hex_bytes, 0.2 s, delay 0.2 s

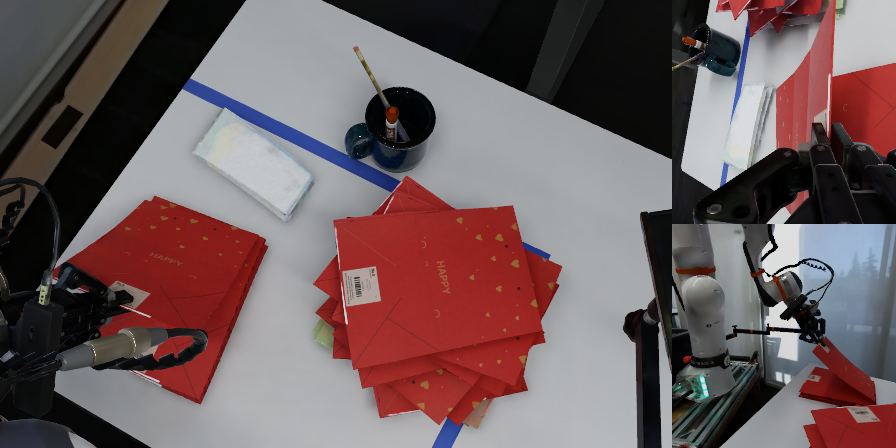R -267 1071 368, 67 62 42, -22 70 -68, 10. Camera 1251, 0 91 40, 100 0 0

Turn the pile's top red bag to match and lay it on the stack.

7CF92385680A80C7F7B65
